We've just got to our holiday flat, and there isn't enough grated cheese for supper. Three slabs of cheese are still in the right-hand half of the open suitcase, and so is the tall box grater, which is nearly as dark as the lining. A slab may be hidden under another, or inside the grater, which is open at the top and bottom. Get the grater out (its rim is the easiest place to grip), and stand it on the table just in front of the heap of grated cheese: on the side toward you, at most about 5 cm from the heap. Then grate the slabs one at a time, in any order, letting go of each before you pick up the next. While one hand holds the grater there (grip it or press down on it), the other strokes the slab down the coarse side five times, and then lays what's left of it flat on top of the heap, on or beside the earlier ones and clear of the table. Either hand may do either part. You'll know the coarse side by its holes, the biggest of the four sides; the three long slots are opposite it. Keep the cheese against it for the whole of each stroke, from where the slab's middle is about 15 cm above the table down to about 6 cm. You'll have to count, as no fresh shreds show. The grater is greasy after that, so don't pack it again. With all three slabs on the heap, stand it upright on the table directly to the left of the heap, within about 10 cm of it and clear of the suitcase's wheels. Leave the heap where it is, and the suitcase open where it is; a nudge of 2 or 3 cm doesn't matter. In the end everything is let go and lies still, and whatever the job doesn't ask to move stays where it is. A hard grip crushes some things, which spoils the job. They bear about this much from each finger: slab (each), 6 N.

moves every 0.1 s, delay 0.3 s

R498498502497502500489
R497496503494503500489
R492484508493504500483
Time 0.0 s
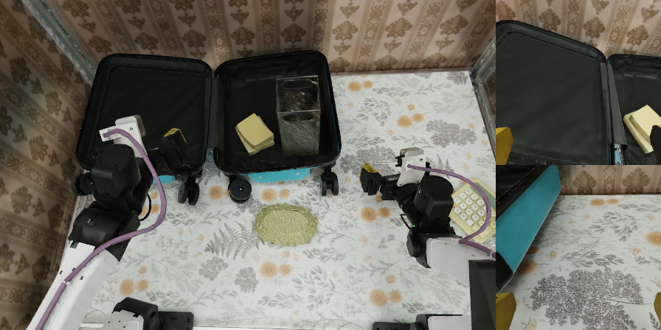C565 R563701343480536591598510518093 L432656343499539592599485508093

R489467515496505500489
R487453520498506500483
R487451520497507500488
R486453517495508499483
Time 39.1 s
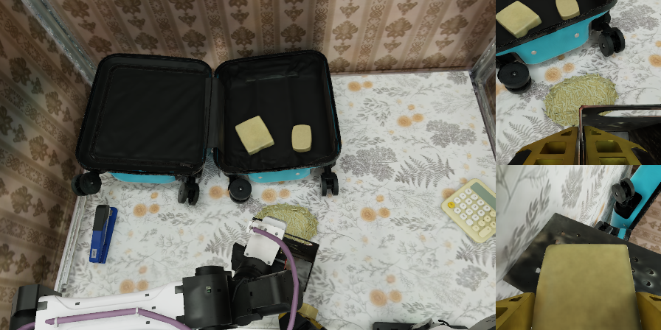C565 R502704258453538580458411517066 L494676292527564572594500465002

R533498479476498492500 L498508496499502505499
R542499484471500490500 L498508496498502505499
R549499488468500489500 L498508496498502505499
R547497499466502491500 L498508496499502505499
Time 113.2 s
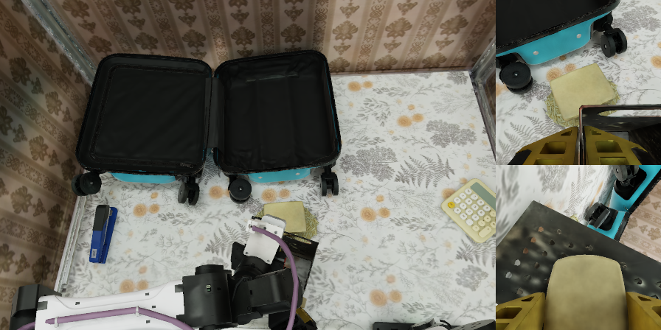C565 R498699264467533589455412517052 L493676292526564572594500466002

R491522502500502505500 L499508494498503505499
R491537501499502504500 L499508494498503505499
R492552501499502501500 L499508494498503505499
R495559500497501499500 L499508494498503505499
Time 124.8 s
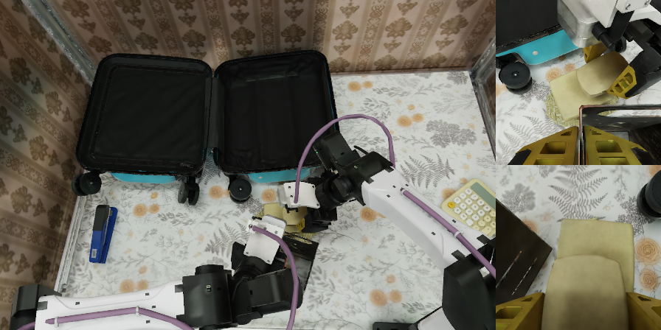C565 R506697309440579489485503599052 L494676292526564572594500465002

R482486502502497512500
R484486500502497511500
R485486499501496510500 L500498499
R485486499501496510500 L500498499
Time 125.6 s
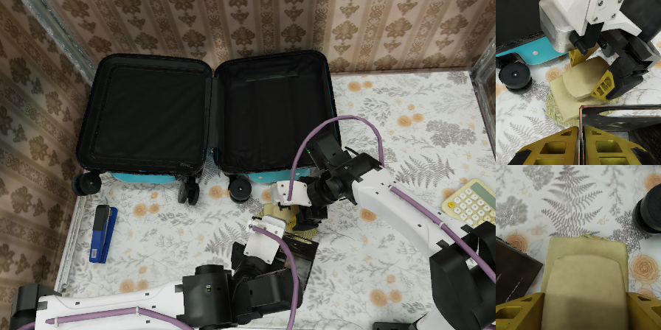C565 R501699311435575488484502599052 L494676292526564572594500465002

R499496501 L500498499
R500497501 L500498499
R500498501 L500498499
R501498501 L500498499
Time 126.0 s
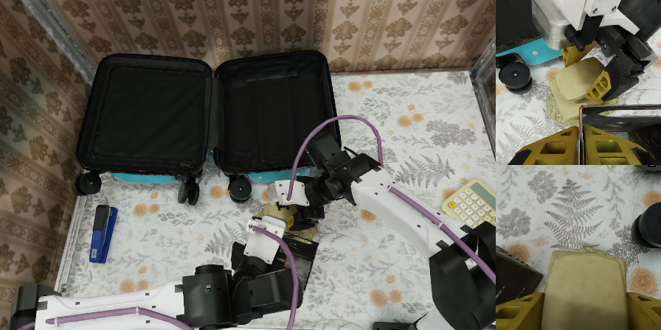C565 R498697310432572487482501598052 L494676292526564572594500465002

R501498502 L500498499
R501498501
R500498501
R501498501 L500498499
R501498501 L500498500
R500498501 L500498499
R501498501 L500498499
R500503502 L500498499
R500508502
R500511502
R501515501 L500498499
R502518499 L500498500
R503521497 L500498499
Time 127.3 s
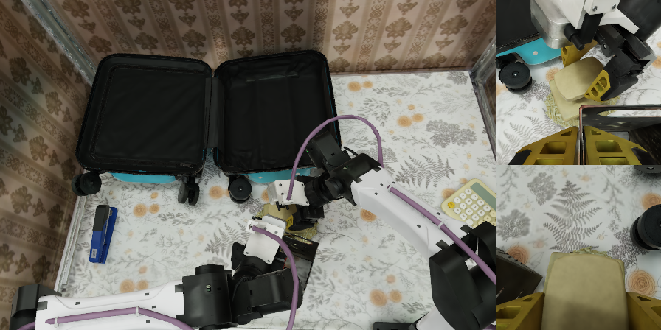C565 R498697311431571488482500598052 L494676292526564572594500465002

R503519497498500498513 L500498499
R503517497498500498513
R503516497498500498508 L500498499
R504517496497500497500 L500498499
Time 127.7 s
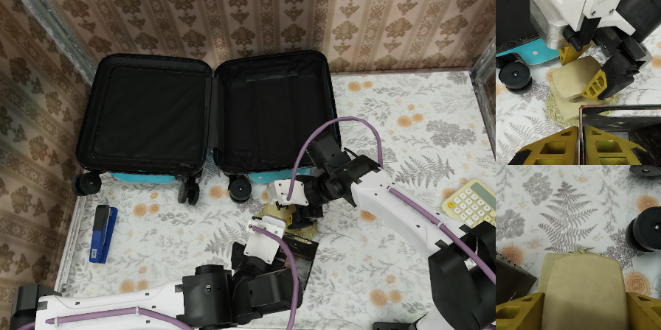C565 R498698312430571489482497598054 L494676292526564572594500465002

R504517495497500497500 L500498499
R505517495496500497500
R504516495497500497500 L499489499501499498499
R503512497497500498500 L498479498502497496499
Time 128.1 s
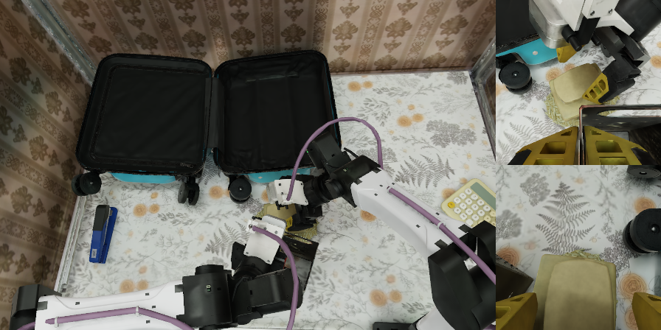C565 R497698312430570490482496598063 L494676292526564572594500465002

R502501500 L493471493501498497499
R500490503 L488462489500498499499
R503477504 L473452494500499500499
R506465505501500499500 L460444500501500501499
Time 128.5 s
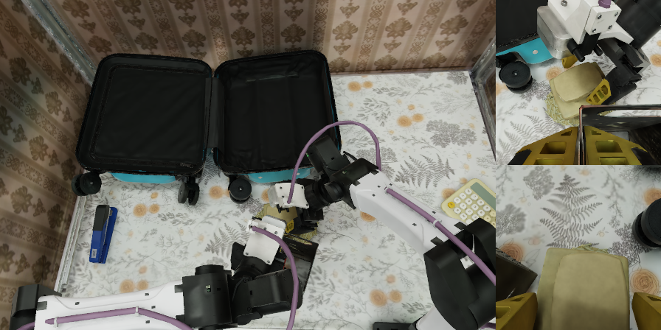C565 R498701311431571488482499598063 L493676291526565571594501465002

R520460500499498498500 L446440517505498499499
R535458495497497497500 L439435532509495496499
R546459495497498498500 L441433552516488489499
R548457495 L449432562521484484499
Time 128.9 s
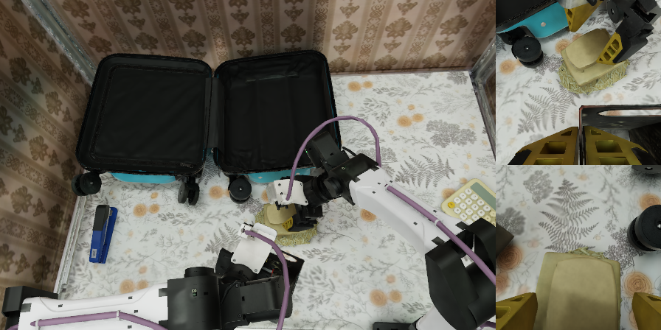C565 R498697312431571488481498598063 L483674285519577560591509459002

R544457495500497502500 L460437569526480480499
R541459496500497503500 L467444573530477478499
R536463495500497503500 L477454568531478479499
R533465494499498503500 L483458563531480481499
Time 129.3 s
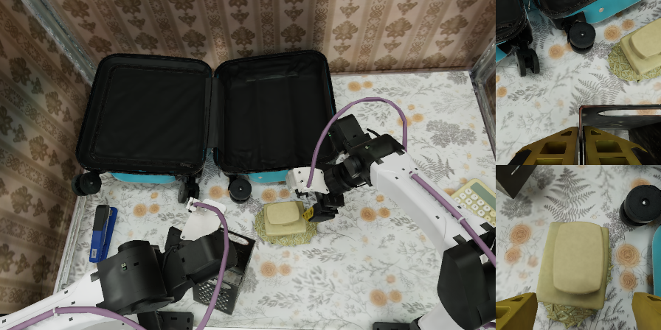C565 R511691315434574487482500598063 L460668294509581557594513468002

R528469495499499503500 L490460555530484483499
R525472496499500503500 L493461550530485485499
R516477494498500502500 L496465541528488488499
R508481491497499502500 L497469535527490490499
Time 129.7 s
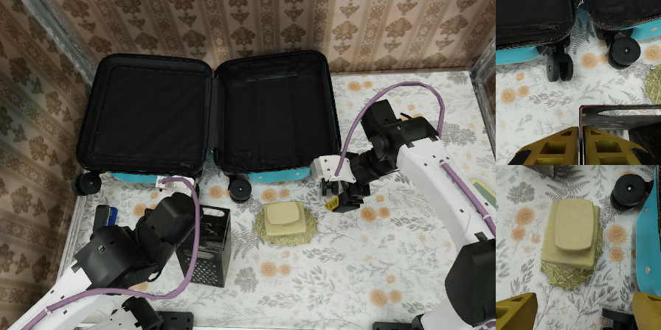C565 R522684318433574489482498598063 L449672305501580560598510485002

R502485489497499502500 L498467533526490491499
R501486490497500502500 L500466533525490492499
R501487491497500502500 L501463534523490493499
R501487491497500502500 L501463534523490493499
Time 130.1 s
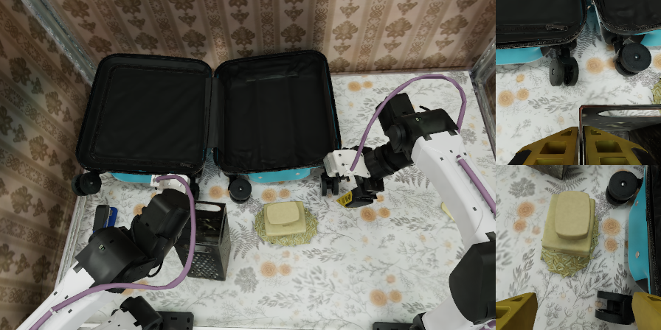C565 R527681320433574490482496598063 L446675307502578562599506489002

R501487492497500502500 L500463533523490493499
R501490494 L501463533523490493499
R501493496 L500463532522490494499
R501496497 L500464530521491494499
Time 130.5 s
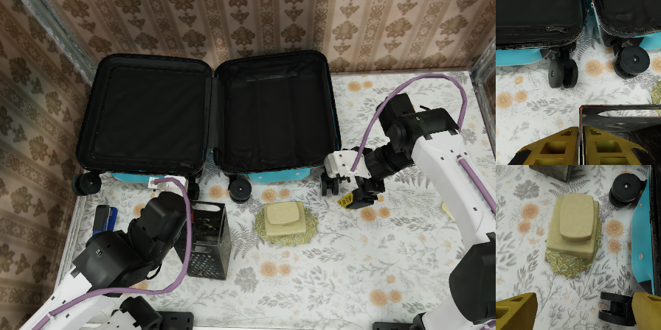C565 R527680318433573489481498598063 L446675308503577563599505489002

R500497499 L499465527520491495499
R500497500 L500467524518492495499
R500498501 L501470520516494494499
R500498501 L503473516513496494499
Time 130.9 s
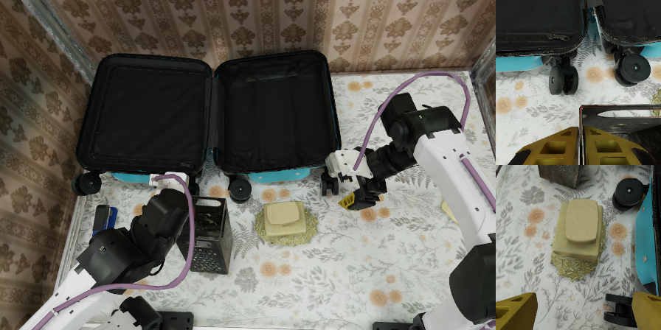C565 R527678317432572487481500598063 L446675310502575566599505492002

L504477512511497494499
L504481509509498495499
L504484506506499495499
L504488503504500496499
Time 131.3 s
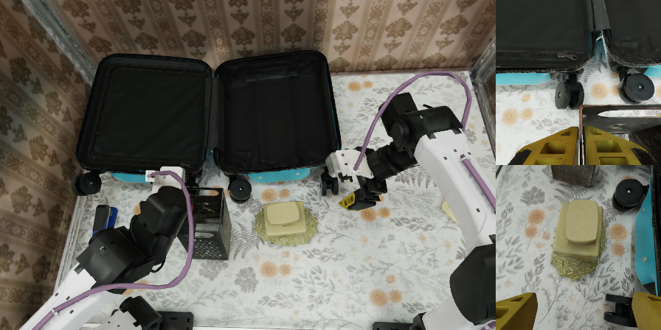C565 R527678317432572487481500598063 L445671314499569572600506496002

L503492501502500497499
L502497500
hold
L500502499
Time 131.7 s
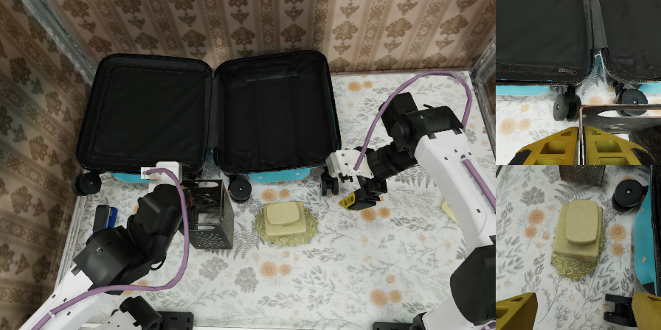C565 R527678317432572487481500598063 L446667316500564576600502499002

L500502499
L500502499
L501502499
L501502499
L500502499
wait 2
L501502499
L500508499
L499513498500501500499
L499519498
L499524497
L500525498
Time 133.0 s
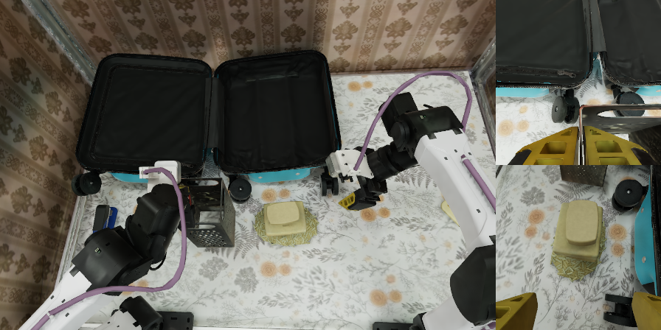C565 R527678317432572487481500598063 L446666316500564577600501499002

L500522499501501500499
L501518500
L501515500
L501512500
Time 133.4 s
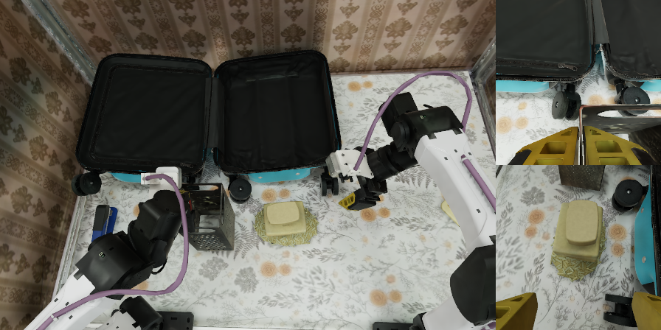C565 R527678317432572487481500598063 L445671315500564577600501499002

L501512500500501501499
L500510500500501501514
L500508500500501501511
L500509500500501501526
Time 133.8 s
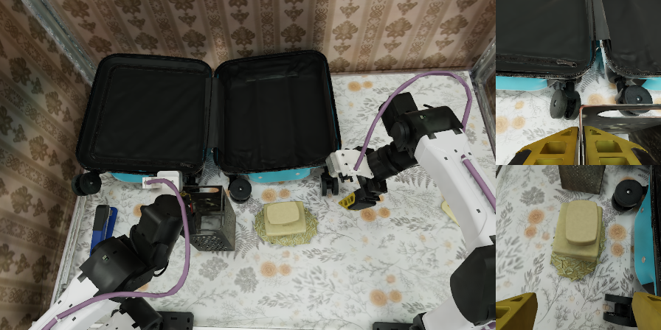C565 R527678317432572487481499598063 L445674315501563577600500499002

L498514497497501503517
L497518496495501505510
L496519495495501505500
L497519495495501505500
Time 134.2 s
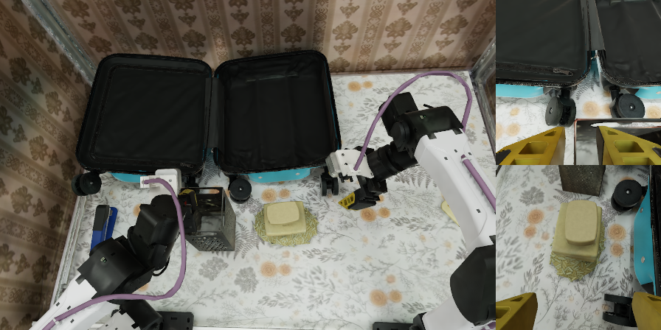C565 R527678317432572488481499598063 L446671316503560580600496499025

L497519495495501505500
L497516495495501504500
L497510497497501503500
L496499495496501504500
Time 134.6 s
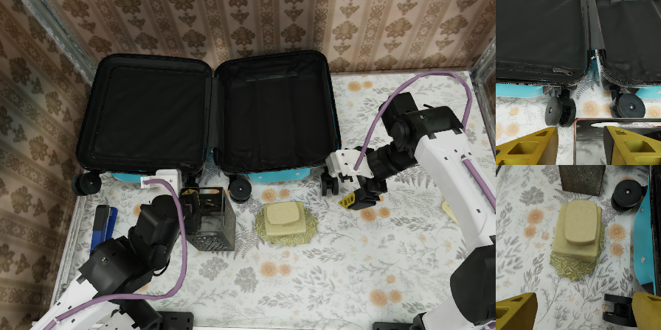C565 R527678317432572488481499598063 L446673316503560580600497499030

L496491493494501505500
L493478487495499504500
L492465484497496503500
L492463476499496501500
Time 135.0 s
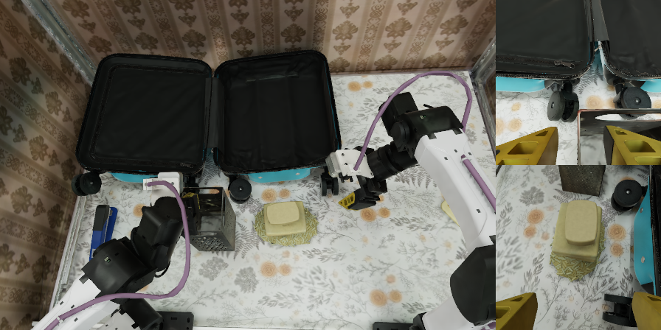C565 R527678317432572488481499598063 L445675315501563578600500499030

L492467469500496501500
L491475469500496502500
L489476470500496501500
L490476477501496500500
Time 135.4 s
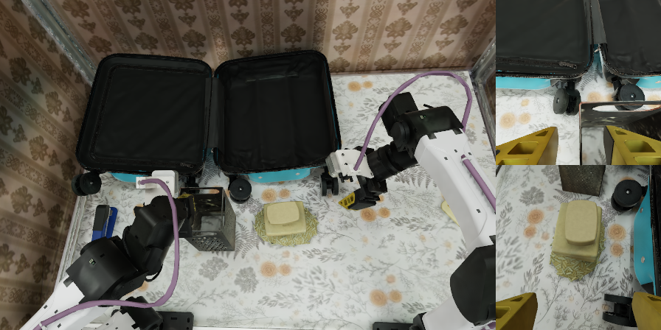C565 R527678317432572488481499598063 L446666311501564577600501498030

L493476481502497499500
L492483488502497500500
L491489494502496501500
L489493498501496502500
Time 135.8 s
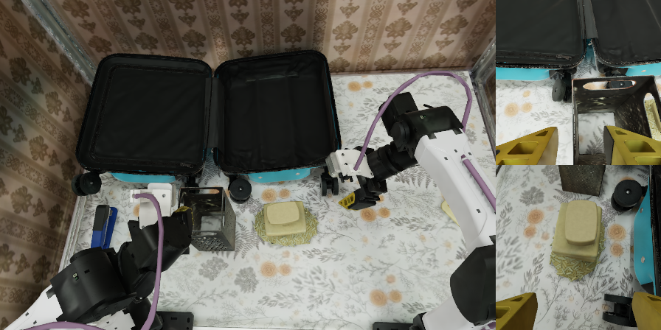C565 R527678317432572488481499598063 L447660303503564577600500496030

L491493499501497501500
L493492499502497501500
L494492499502497501500
L495493500
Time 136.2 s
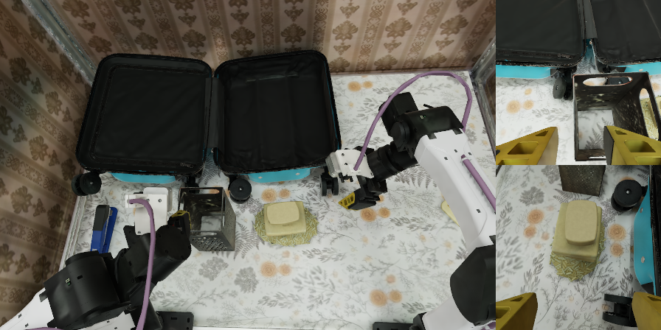C565 R527678317432572488481499598063 L447658300503564577600500496030

L496495500
L498498500
hold
hold
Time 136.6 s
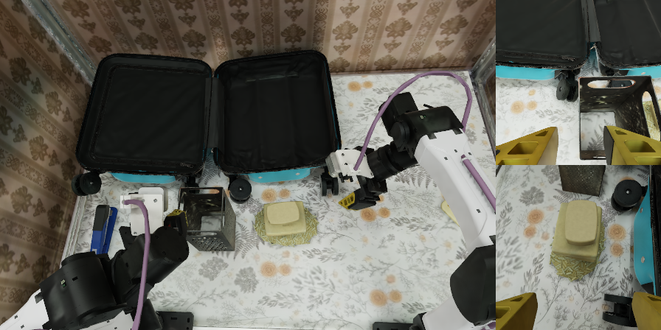C565 R527678317432572488481499598063 L445656300501563578600500498030

hold
hold
hold
hold
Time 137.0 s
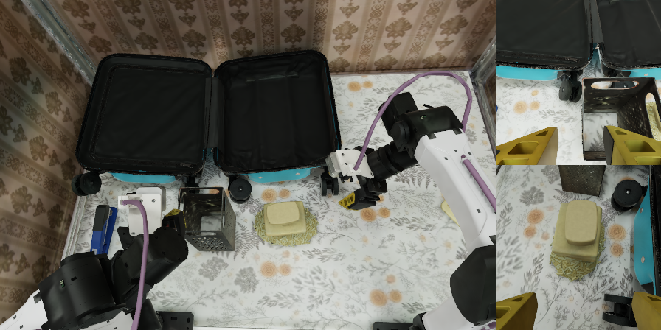C565 R527678317432572488481499598063 L444656300500562578600501499030

hold
hold
hold
hold
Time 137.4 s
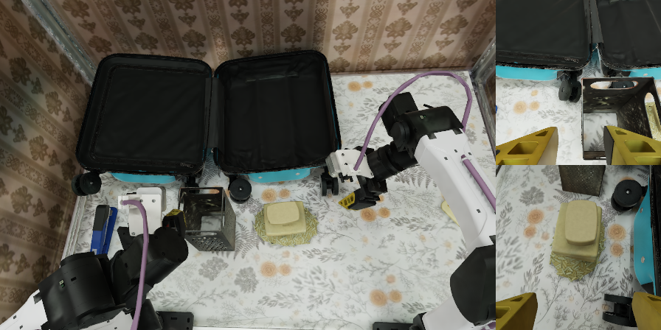C565 R527678317432572488481499598063 L445656300500562578600501499030

hold
hold
hold
hold
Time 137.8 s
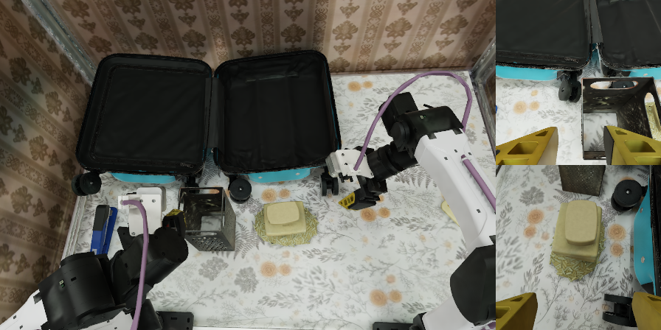C565 R527678317432572488481499598063 L445656300500562578600501499030

done
